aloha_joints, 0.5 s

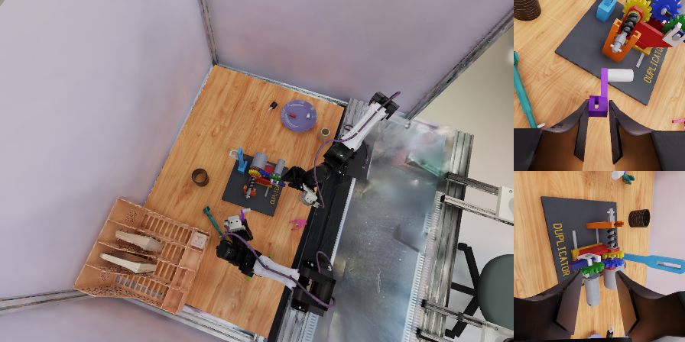R joints 67 66 47 -20 19 -44, 205 -41 173, 60 54 -60, 72 -3 69, 47. L joints -3 87 46 -3 55 26, 331 159 111, 36 -84 -41, -85 -47 22, 22. Camera 214 303 1349, 10 -28 -95, -94 -34 0
[-0.046, 1.523, 0.800, -0.060, 0.965, 0.459, 0.26, 1.162, 1.150, 0.825, -0.351, 0.333, -0.776, 0.55]

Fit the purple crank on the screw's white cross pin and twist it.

[-0.230, 1.551, 0.856, -0.124, 1.115, 0.407, 0.00, 1.214, 1.024, 0.672, -0.168, 0.256, -1.064, 0.56]
